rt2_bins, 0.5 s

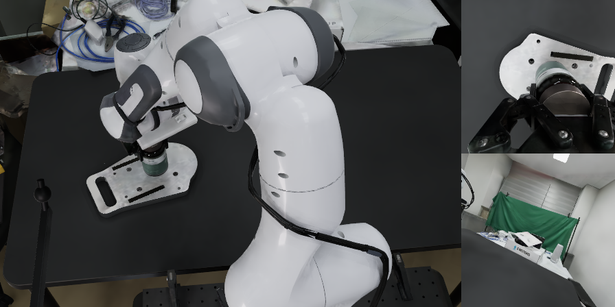R 478 262 131, -1 0 -100, -49 87 0, 65. Camera -329 148 1179, 60 -6 -80, -9 -100 0

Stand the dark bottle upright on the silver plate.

0 128 129 121 128 128 129 184
